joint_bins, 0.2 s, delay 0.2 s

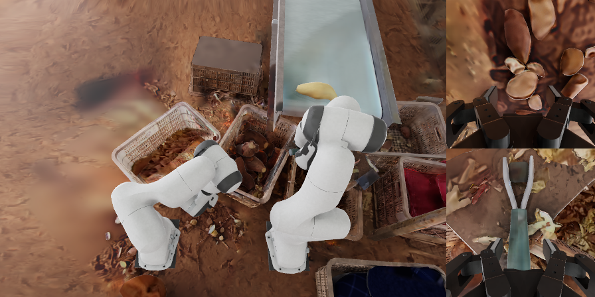R joints -6 25 -15 -144 -59 179 74, 440 -406 319, 13 -18 -97, -98 -20 -10, 55. L joints -54 79 4 -132 -22 206 34, 243 154 31, 11 23 -97, -92 39 -1, 66. Camera -183 8 1537, 46 0 -89, 2 -100 1

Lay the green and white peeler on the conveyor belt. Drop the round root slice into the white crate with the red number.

128 128 128 128 128 128 128 165 127 128 129 128 130 128 126 198
